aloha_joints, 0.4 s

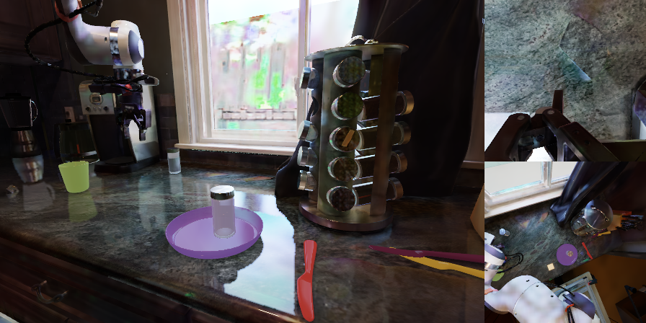R joints -6 29 36 -103 -18 129 37, 587 295 144, 0 6 -100, 0 100 6, 64. Camera -36 -393 252, 88 41 -23, 42 -91 -3
[-0.110, 0.505, 0.629, -1.801, -0.322, 2.244, 0.646, 0.77]

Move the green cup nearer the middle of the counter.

[-0.148, 0.346, 0.697, -2.043, -0.231, 2.359, 0.698, 0.76]
